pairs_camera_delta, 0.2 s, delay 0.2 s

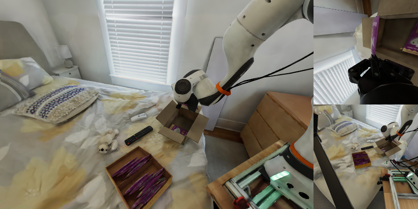R 176 -17 824, 18 17 97, -41 91 -9, 6. Camera 624, 4 -83 -56

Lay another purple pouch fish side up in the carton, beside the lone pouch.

position x=+3 y=+11 z=+2 rotation rx=+0.6 ry=-1.7 rz=+0.0 grip=-5
